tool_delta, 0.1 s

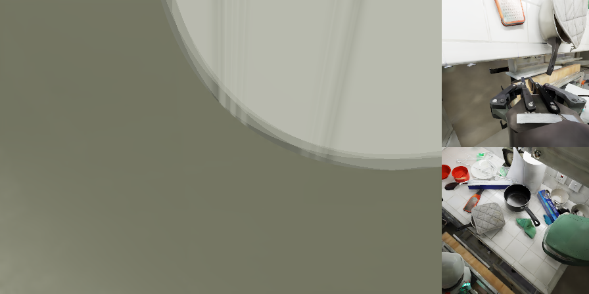R -766 924 1374, 8 88 47, 42 -46 78, 12. Camera 964, 0 54 84, 100 0 0

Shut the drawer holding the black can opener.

R496466534503502499526
